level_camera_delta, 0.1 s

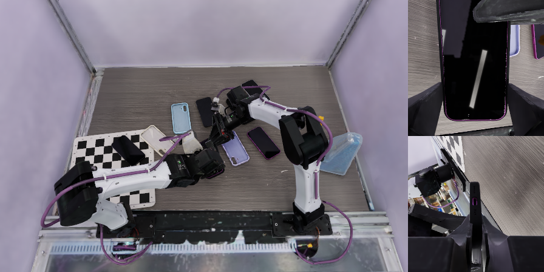R 4 857 441, -82 51 -27, 51 86 6, 10. L 8 847 355, 23 72 66, 84 -48 23, 75. Camera 953, -2 87 48, 100 2 0

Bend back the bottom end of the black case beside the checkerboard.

R496501504502501500490 L501499499500500500483
